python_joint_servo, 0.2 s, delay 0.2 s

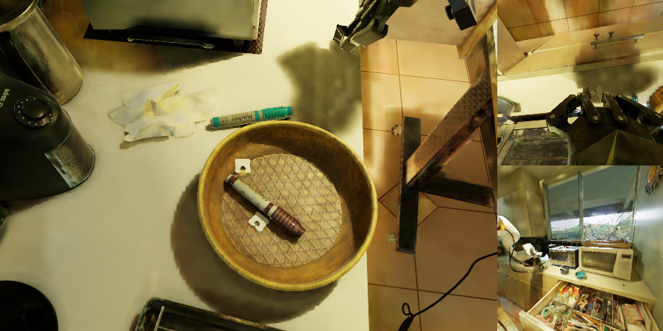R joints 0 6 24 -136 -33 161 54, 529 243 44, 38 2 -93, 2 100 3, 32. Camera 592 775 516, 10 -45 -89, -97 -24 2
arm.servo_j([0.008, 0.096, 0.414, -2.381, -0.584, 2.804, 0.947])
arm.gripper.move(0.032)

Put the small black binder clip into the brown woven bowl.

arm.servo_j([0.059, 0.001, 0.493, -2.283, -0.313, 2.650, 0.605])
arm.gripper.move(0.000)
